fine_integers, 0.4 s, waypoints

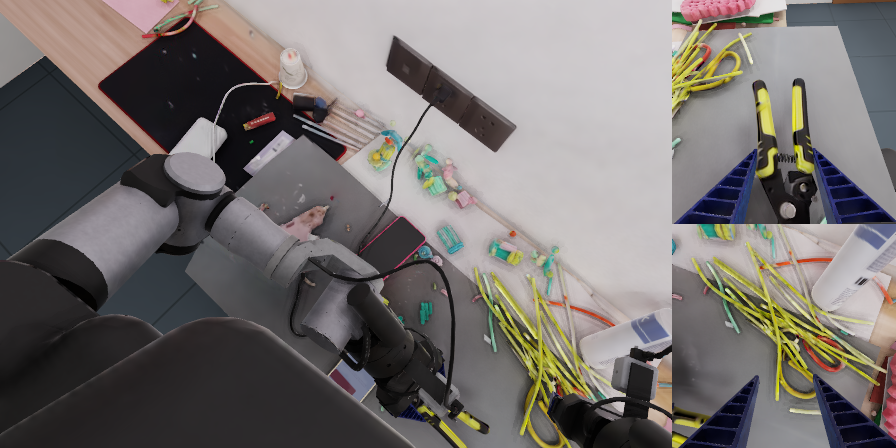R 329 -348 139, 36 9 -93, 26 -97 0, 56. L 202 -190 71, -11 -78 -62, -99 14 0, 56. Camera 158 -19 847, 25 18 -95, 59 -81 0
32860,-34833,13873,-30135,-3934,-5827,5620,20198,-19035,7105,15490,-17776,7482,5605

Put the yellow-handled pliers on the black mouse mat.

32860,-34837,13876,-30131,-3954,-5835,5638,23350,-4277,8483,18185,-15699,8831,1521
